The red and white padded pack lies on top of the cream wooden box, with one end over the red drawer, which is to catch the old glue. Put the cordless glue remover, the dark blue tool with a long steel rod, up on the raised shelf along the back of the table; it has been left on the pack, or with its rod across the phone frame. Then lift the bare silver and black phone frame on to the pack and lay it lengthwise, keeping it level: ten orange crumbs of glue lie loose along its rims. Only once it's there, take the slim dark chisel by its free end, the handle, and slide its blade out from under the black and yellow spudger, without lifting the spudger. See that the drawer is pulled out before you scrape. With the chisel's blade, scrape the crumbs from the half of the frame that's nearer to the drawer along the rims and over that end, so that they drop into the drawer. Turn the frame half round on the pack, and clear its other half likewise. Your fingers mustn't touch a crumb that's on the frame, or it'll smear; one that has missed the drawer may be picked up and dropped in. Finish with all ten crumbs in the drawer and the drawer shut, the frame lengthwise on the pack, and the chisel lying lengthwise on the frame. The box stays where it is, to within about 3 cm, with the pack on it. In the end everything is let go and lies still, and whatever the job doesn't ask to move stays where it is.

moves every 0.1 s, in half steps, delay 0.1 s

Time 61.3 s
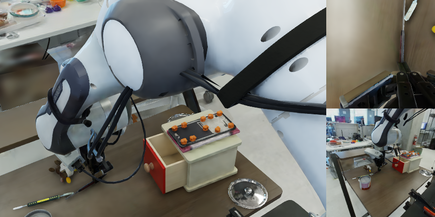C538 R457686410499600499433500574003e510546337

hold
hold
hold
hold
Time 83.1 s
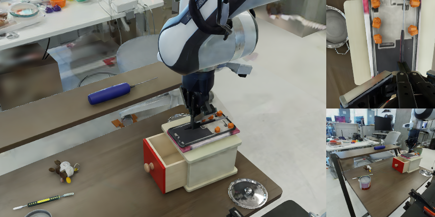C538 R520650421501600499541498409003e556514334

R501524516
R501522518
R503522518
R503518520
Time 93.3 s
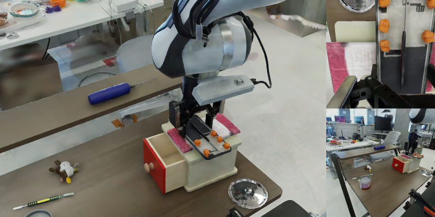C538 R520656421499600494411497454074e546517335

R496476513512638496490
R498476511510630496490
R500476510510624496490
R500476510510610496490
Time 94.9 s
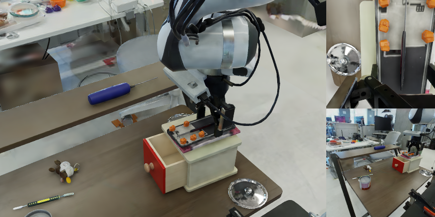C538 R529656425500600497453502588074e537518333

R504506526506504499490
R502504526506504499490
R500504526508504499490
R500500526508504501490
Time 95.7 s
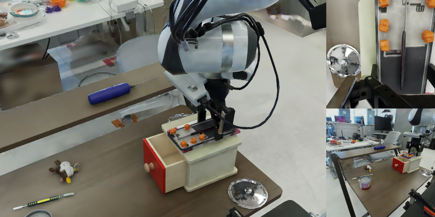C538 R529658424500600496454503589074e536519335

R500498526508502499490
R500498526508502499490
R502498524508502499490
R503500518506502499490
R502500510
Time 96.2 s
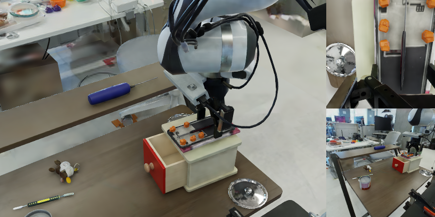C538 R529658427500600499454501589074e536520335

R503500504
hold
hold
hold
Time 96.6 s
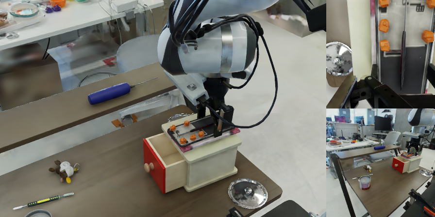C538 R529658428500600500455500589074e536520335

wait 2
R500498498500500500514
R500498498500500500512
R500498498500500500512
R497498496
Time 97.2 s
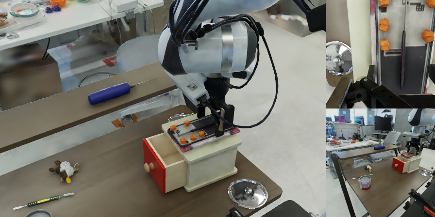C538 R530658428500600500455500589084e536520335

R497492496
R498488498
R500482498
R502478498
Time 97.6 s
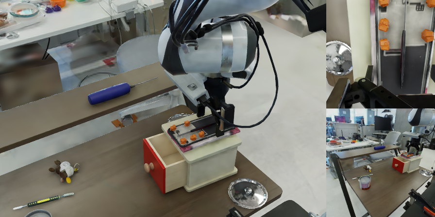C538 R530658428500600500455500589086e536520335

R499480496
R499482494
R499484492
R499486492
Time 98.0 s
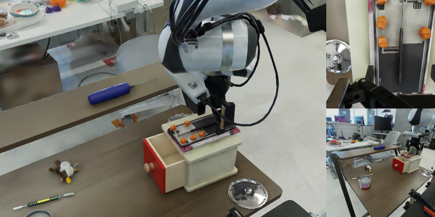C538 R530657429500600501455499589086e536520335

R499486492
R498486490
R498490490
R500494488
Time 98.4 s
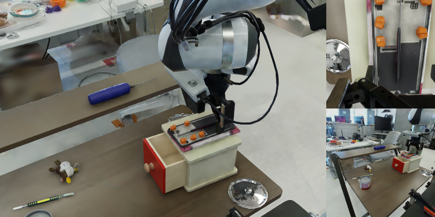C538 R530656430500600502455499589086e536519335

R502498488
R502500489
R503502493
R503502495
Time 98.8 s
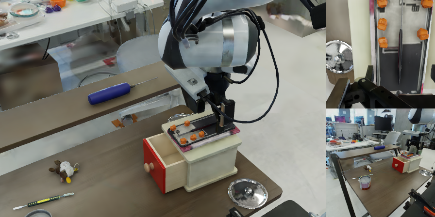C538 R529655428500600500455500589086e536519334

hold
hold
hold
hold
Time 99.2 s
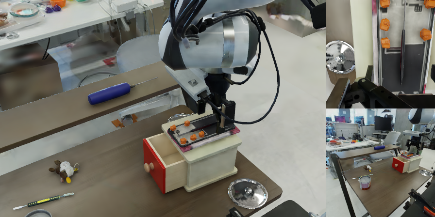C538 R530655428500600500455500589086e536518334

hold
R500500502500500500460
R500500502500500500460
R500500502500500500460
R500500502500498500460
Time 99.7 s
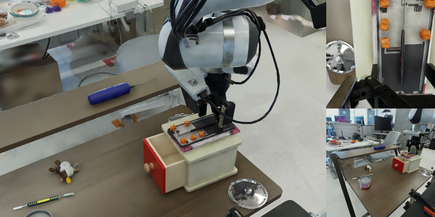C538 R530655428500600500455500589069e536518334

R500500502500498500460
R500500502500500500460
R500500502500500500460
R500502502500500500463
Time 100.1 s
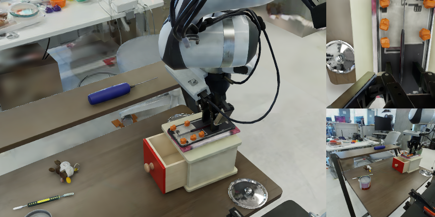C538 R530655428500600500455500589037e536518334

R500502500500500500472
R500504500500500500482
R500504500500500500491
hold
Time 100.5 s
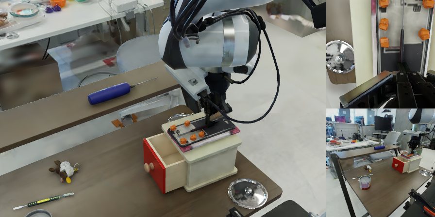C538 R530655428500600500455500589003e536518334

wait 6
R500488500
R500472500
R500452500500498500498
R498434500
R491438507500482500498
R484452513500466500498
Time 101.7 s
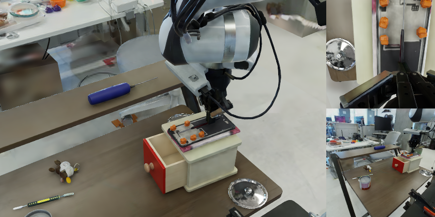C538 R530651428500600500453500588002e537517333

R478470518500452500498
R473484522498448502498
R472490529498446502498
R475492534498444502498
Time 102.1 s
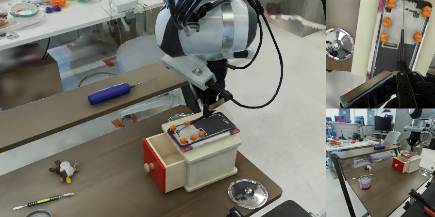C538 R527647429500600500435500576002e538515332

R478496540500444502498
R478500540500444502498
R476502542500444500498
R474502543500444500498
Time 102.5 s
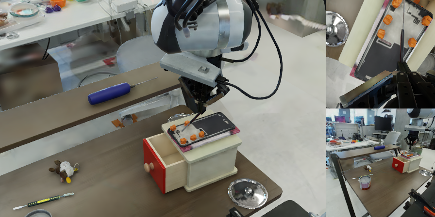C538 R524647432500600501418500558002e538516333

R474502543498444500498
R474502543498444502498
R475502545500444502498
R475502545500442502498
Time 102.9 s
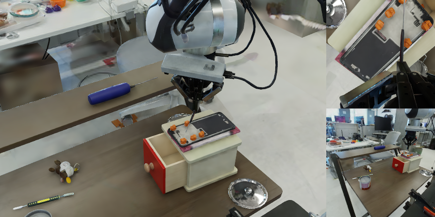C538 R520647435500600500404500529002e539519335

R474502543500442502498
R474502543500444502498
R474502543500444502498
R474500543500446500498
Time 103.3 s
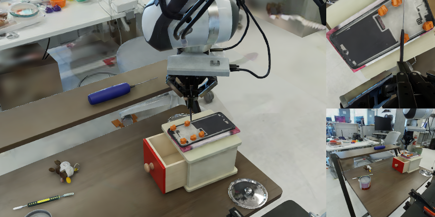C538 R517648439500600501400500501002e539522338

R482500537500460500498
R481500535500464502498
R483500533498466502498
R483500533498464502498
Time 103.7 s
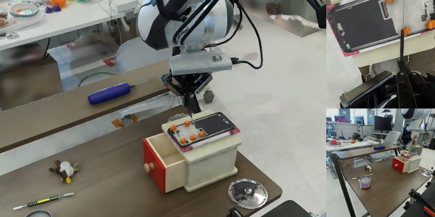C538 R515648441500600501402500479002e540524340

R487498530500474502498
R487498530500474502498
R485498531500470502498
R484498529500472502498
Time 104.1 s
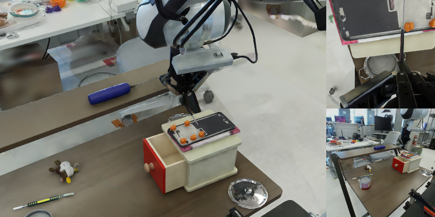C538 R513648443500600501406500467002e540526341

R486498527500480502498
R492498524500488502498
R493498521500494502498
R495498519
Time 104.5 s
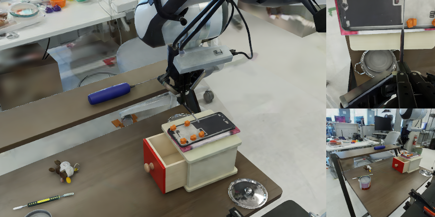C538 R512649445500600501410500457002e540528342

R495498517
R496498515
R498498511
R499500506
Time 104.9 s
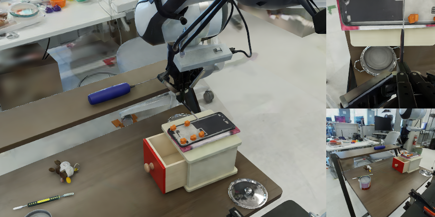C538 R512648446499600501410500456002e541529343

hold
hold
hold
hold
